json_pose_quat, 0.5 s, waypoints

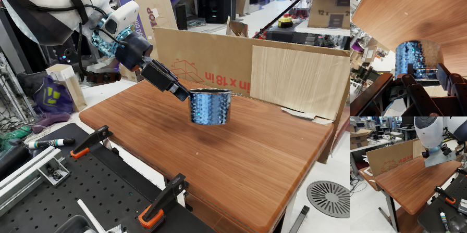R 485 -16 110, 27 -72 -64, 69 61 -39, 37. Camera 174 -361 358, 53 65 -55, 72 -68 -12
{"arm": {"position": [0.485, -0.016, 0.110], "rotation": [0.274, 0.300, 0.855, -0.324], "gripper": 0.037}}

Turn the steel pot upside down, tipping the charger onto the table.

{"arm": {"position": [0.489, -0.101, 0.131], "rotation": [0.164, -0.017, 0.908, -0.384], "gripper": 0.000}}
